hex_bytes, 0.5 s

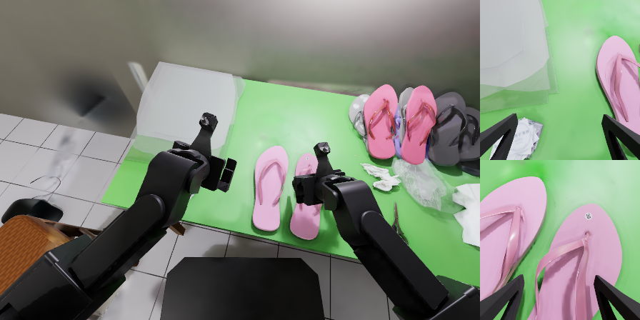R 192 526 232, -13 83 55, 98 3 19, 74. L -59 439 242, 22 80 56, 93 0 -36, 90. Base. Camera 569, 1 87 49, 100 -2 0

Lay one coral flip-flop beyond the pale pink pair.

A4AA6A59A6D68528AC3EE8008008008008008001A0800800800
